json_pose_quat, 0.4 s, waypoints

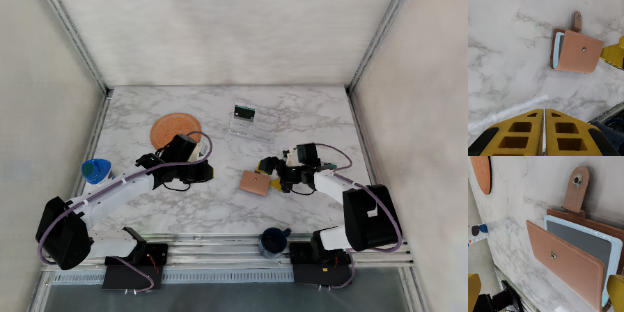R 258 -132 71, 24 76 -60, -20 -56 -80, 92. L 229 61 141, 26 -57 -78, -16 -82 54, 0. Camera -173 -10 954, 51 -1 -86, -1 -100 1
{"right": {"position": [0.258, -0.132, 0.071], "rotation": [0.444, -0.881, 0.147, -0.064], "gripper": 0.092}, "left": {"position": [0.229, 0.061, 0.141], "rotation": [0.294, 0.943, -0.037, 0.151], "gripper": 0.000}}

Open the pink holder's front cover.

{"right": {"position": [0.254, -0.101, 0.089], "rotation": [0.382, -0.910, 0.150, -0.054]}}
